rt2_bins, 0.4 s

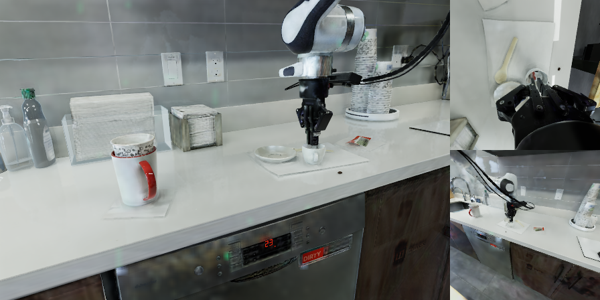R 637 -103 65, -7 2 -100, -99 9 7, 13. Camera 33 399 286, 88 -36 -30, -39 -92 -4

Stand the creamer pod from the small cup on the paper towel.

0 128 128 128 128 128 128 218
